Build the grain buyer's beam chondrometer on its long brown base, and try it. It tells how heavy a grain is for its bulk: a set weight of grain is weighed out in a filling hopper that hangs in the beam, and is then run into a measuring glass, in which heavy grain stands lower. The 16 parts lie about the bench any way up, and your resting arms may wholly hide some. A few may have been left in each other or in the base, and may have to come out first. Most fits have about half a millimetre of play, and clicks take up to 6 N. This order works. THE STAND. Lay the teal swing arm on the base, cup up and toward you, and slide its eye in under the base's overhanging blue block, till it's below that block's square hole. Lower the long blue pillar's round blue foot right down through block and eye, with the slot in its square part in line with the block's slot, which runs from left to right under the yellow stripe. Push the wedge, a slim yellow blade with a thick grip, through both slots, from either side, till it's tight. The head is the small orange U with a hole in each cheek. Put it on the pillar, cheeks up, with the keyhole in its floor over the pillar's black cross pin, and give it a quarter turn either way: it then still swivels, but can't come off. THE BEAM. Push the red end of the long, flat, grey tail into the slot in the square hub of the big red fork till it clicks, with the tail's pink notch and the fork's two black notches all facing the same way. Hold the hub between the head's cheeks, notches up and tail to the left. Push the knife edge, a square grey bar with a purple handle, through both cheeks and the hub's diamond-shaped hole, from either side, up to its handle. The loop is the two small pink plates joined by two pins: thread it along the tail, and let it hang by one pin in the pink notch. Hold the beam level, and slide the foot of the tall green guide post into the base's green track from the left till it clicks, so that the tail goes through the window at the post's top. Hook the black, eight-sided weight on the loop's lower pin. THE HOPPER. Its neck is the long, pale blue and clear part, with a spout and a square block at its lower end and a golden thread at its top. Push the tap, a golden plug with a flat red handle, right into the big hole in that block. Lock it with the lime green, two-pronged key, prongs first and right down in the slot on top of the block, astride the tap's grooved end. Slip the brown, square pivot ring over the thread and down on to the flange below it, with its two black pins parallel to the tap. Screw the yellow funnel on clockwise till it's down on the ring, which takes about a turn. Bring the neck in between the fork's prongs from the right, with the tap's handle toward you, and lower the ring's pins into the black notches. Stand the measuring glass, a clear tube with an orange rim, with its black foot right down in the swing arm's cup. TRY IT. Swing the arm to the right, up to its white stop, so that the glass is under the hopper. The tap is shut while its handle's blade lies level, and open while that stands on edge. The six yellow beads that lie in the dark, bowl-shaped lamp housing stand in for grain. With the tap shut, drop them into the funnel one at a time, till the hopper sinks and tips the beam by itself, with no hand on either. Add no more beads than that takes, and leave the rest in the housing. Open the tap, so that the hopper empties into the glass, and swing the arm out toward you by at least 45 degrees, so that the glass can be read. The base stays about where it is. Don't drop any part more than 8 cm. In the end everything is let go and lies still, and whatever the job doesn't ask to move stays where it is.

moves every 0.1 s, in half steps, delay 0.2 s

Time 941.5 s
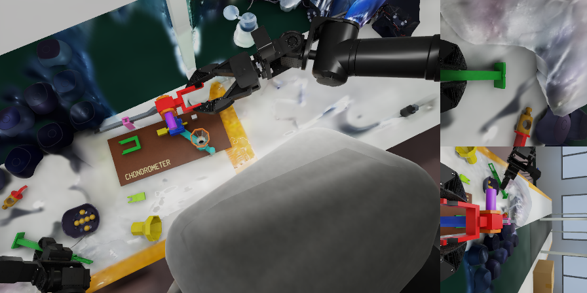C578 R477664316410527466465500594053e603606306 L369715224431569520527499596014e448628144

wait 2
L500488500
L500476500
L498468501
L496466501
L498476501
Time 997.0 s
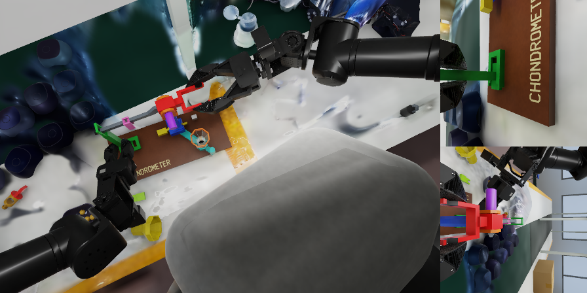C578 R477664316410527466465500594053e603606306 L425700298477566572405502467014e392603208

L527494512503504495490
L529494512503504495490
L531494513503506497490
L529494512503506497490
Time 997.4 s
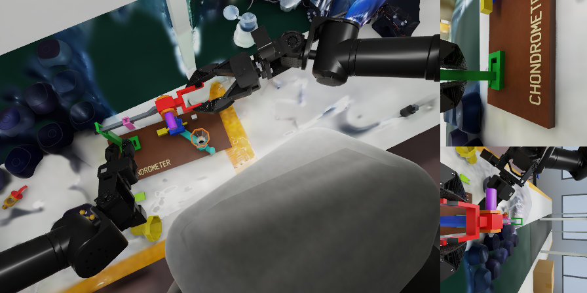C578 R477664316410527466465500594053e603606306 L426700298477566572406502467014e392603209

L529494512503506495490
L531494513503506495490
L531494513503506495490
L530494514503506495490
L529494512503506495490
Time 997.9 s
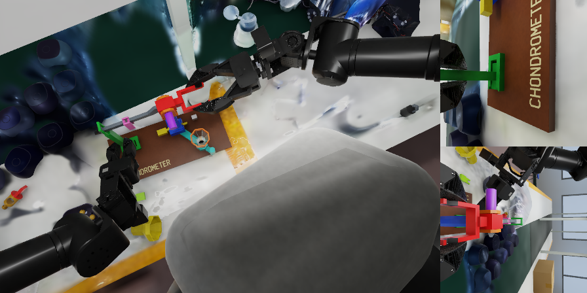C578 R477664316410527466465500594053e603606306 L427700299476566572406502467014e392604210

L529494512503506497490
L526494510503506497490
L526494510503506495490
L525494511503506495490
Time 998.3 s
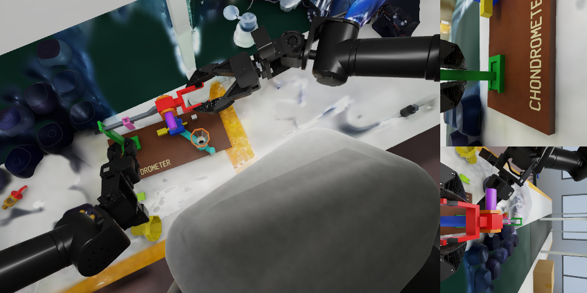C578 R477664316410527466465500594053e603606306 L427700299476566572406502467014e392604210

L525494511503506495490
L525494511503506495490
L525494511503506495490
L525494511503506495490
L525494511503506497490
L524494509503506497490
L524494509503506495490
L525494511501506496490
R500500500500500500514 L522494510501504497514
R500500500500500500513 L517494507503504497513
R500500500500500500511 L513494506503504497511
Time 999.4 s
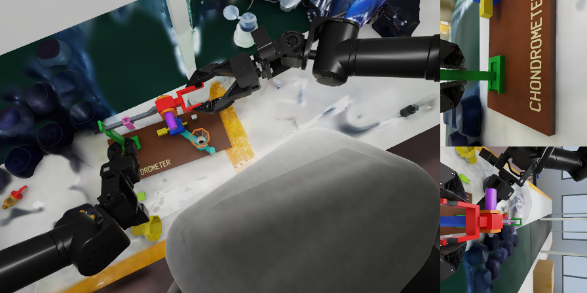C578 R477664316410527466465500594053e603606306 L428700299477566572405502467015e392604210

R500500500500500500505 L502494506502500499500
L497492505
R500498500 L494490506
L494490506
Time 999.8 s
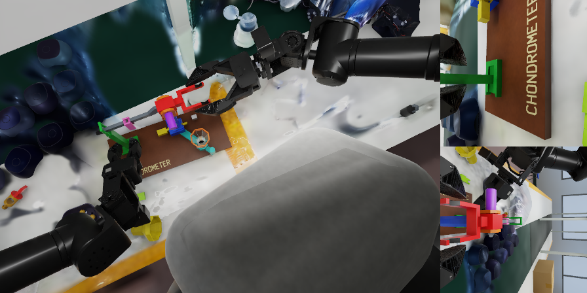C578 R477664316410527466465500594065e603606306 L429701298478566572405503469026e392604210

L492490509503498501500
L494490508
L497490509
L499490511
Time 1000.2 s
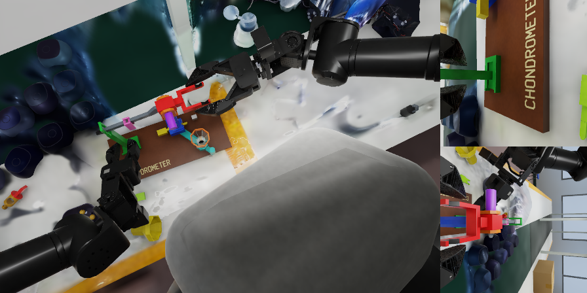C578 R477664315410527466465500594065e603606306 L428701297478567571405502468026e392604209

L499488511
L499488511
L499490511
L500494506
L499496504
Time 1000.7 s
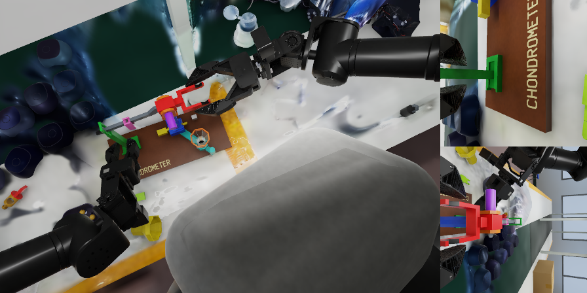C578 R477664315410527466465500594065e603606306 L428701298477566571405502468026e392604209

hold
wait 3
L503492491
L505484484
L507484477
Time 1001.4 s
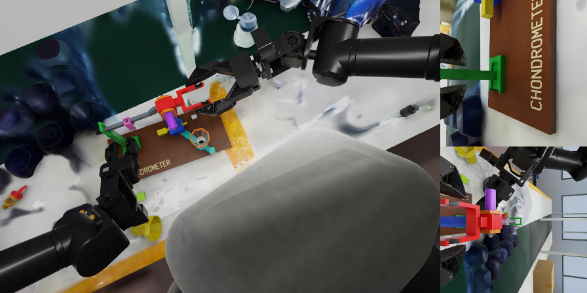C578 R477664316410527466465500594065e603606306 L428700299477566572405503468026e392603209

L507484477
L507484475
L505482477
L505482477
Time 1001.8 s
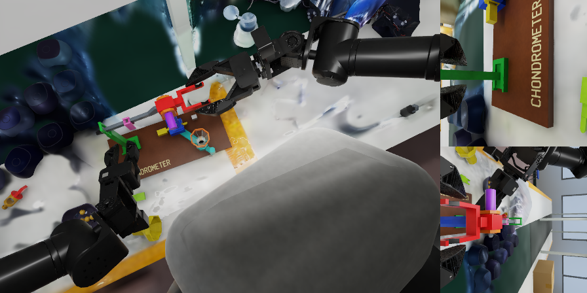C578 R477664316410527466465500594065e603606306 L429696295477565572405503468026e391602206

L507482477
L505488482
L505488482
L504484480
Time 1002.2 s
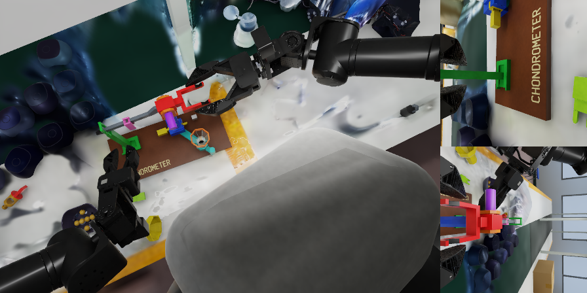C578 R477664316410527466465500594065e603606306 L430692291478565572405503468026e391600201

L507482475
L507482475
L507482477
L506484479
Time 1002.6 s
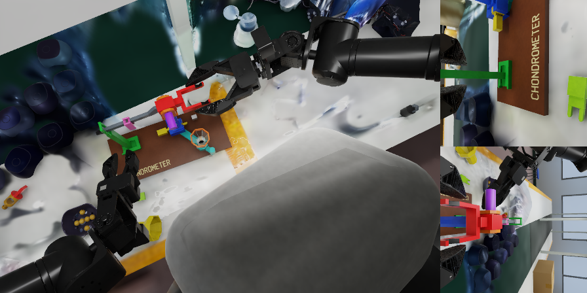C578 R477664316410527466465500594065e603606306 L431689287478565572405503468026e390598197

L502492487
L500498494
hold
hold
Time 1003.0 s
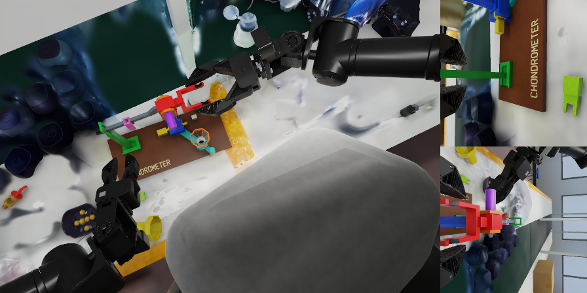C578 R477664316410527466465500594065e603606306 L432686284478566572405503468026e390597194

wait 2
L491504499499498503500e500500500
L469510502496498506500e499494496
L439518505490496507500e498484488
L405518505486492509500e500476479
L384516504484488509500e499474471
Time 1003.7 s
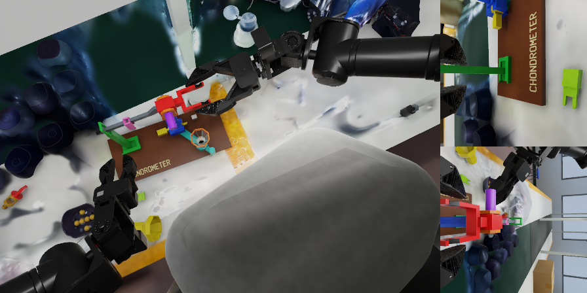C578 R477664316410527466465500594065e603606306 L429688284475567570406500467026e390596193

L370512500482484504500e504474465
L370502495482482495500e506476458
L376490493486478488500e510482453
L399478492492474475500e513492450
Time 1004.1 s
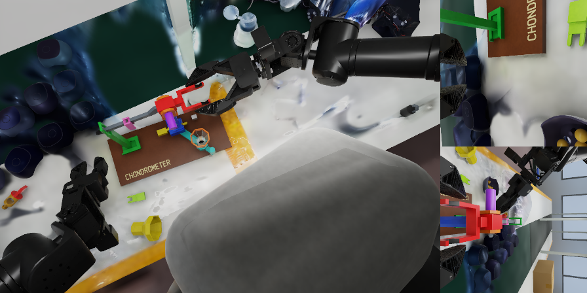C578 R477664316410527466465500594065e603606306 L407693282469576557409492460026e391591187

L430468497497474465500e517504448
L465454509506478454500e520518450
L495436525516482446500e520526456
L516418537522486445500e520532464
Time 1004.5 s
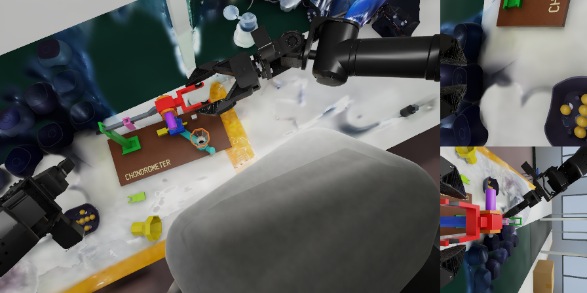C578 R477664316410527466465500594065e603606306 L391689280479586546416509446026e393590177

L534400548528492443500e519538473
L542386554533496445500e517540482
L541382548533498454500e517538486
L537392538531500461500e514532491
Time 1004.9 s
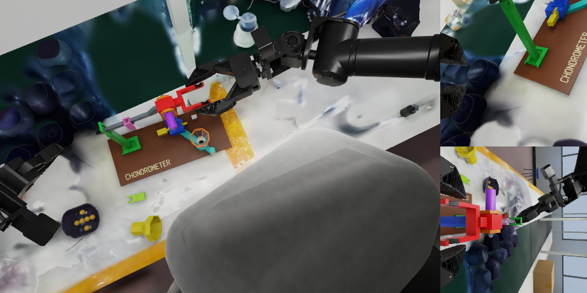C578 R477664316410527466465500594065e603606306 L398672287512580559433550446026e397596170

L526412528526502471500e510526497
L511446515515502482500e504516501
L502478508506500494500e501506502
L499494503
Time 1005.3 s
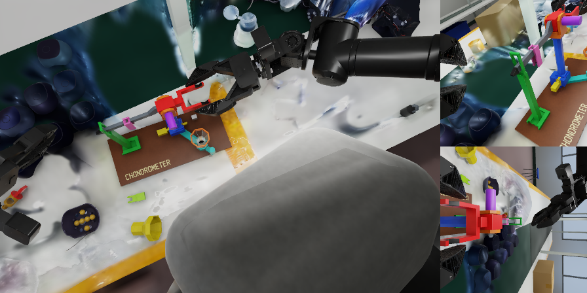C578 R477664316410527466465500594065e603606306 L405652293531561573448575459026e400602168

hold
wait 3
R526492510
R553484521
R540488519
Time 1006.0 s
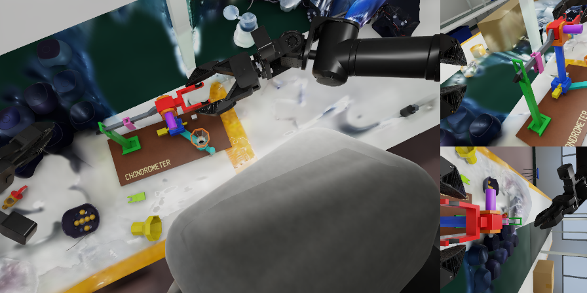C578 R478664316410527466465501594065e604605306 L405651294532560574449576460026e400603168

R539494504499508496500
R553496496499514492500
R568508489500522485500
R565512473497528484500
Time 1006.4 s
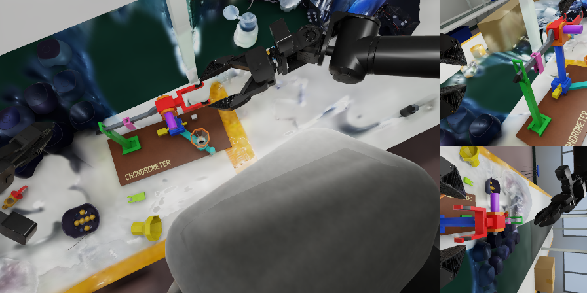C578 R488662319409528470469502595065e612602302 L405651294532560574450576460026e400603168

R538506475498516492500
R538506475499516490500
R554510479499526484500
R539506479497516490500
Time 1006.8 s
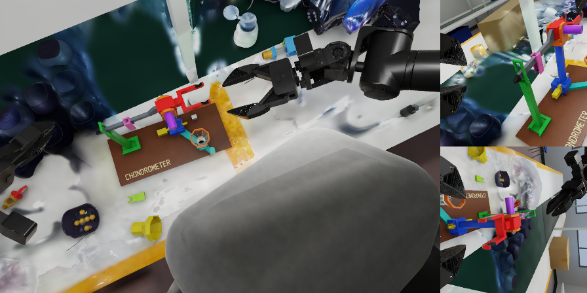C578 R498664316408536483483505598065e624596294 L405651294532560574450576460026e400603168

R532506475499516492500
R544516473500528485500
R537530457496530482500
R517538448496530482500
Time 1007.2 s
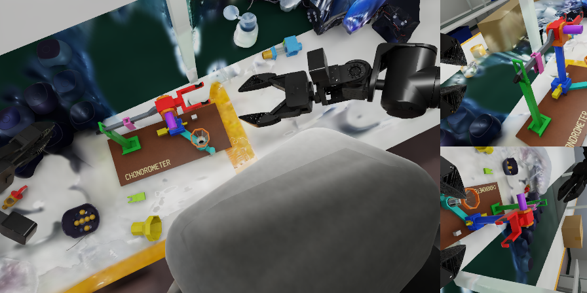C578 R508666313411546500503505600065e633591285 L405651294532560574450576460026e400603168

R494542441495526485500
R481546439493524485500
R477538447494516489500
R477538447497514490500
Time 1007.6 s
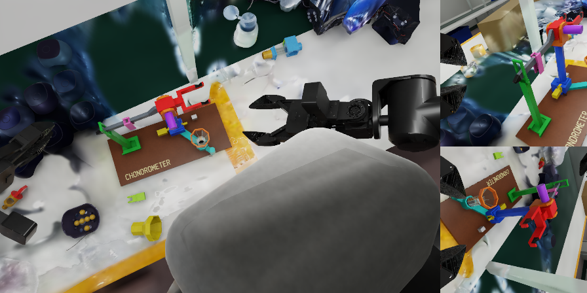C578 R511674305420557520527505596065e635591280 L405651294532560574450576460026e400603168

R477546448498520488500
R475542443494518489500
R476542445494516489500
R478542450496516489500
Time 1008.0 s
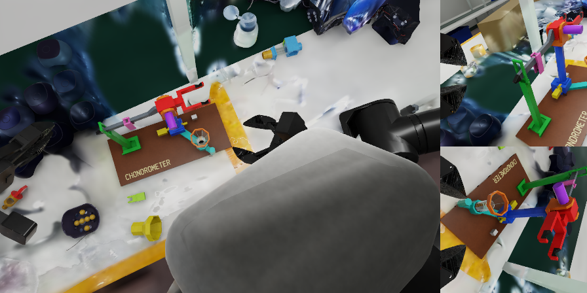C578 R507683297429563531542502591065e628599288 L405651294532560574450576460026e400603168

R478538452495514491500
R485528465496510495500
R484524484497506497500
R484524497
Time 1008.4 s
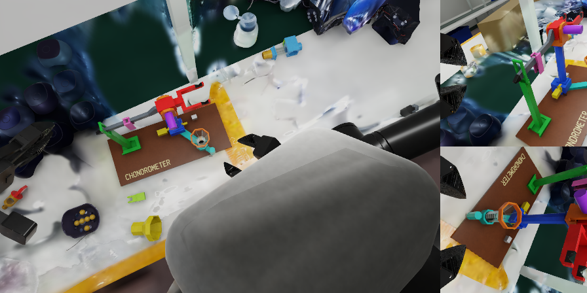C578 R503690289438569538553501585065e617610295 L405651294532560574450576460026e400603168

R484518501500502500500
R487516500499502498500
R489514499
R490510501500502500500
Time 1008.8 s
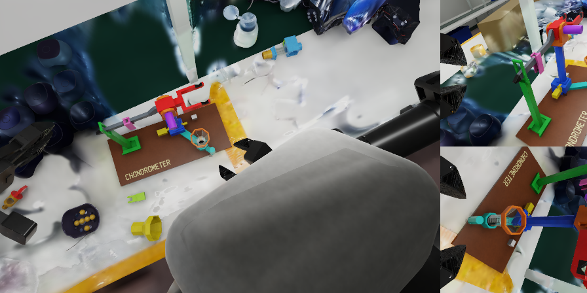C578 R500694288440570539555501584065e612615296 L405651294532560574450576460026e400603168

R494510500
R491510499
R492510501499502498500
R494508500
